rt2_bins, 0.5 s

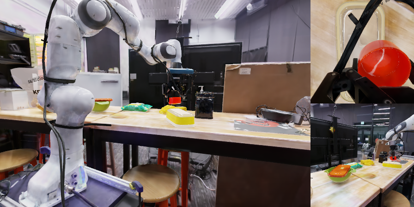R 491 -264 126, -10 -8 -99, -62 79 0, 74. Camera -391 -571 232, 89 44 -13, 44 -90 1

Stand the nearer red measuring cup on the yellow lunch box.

0 124 111 128 128 128 132 157
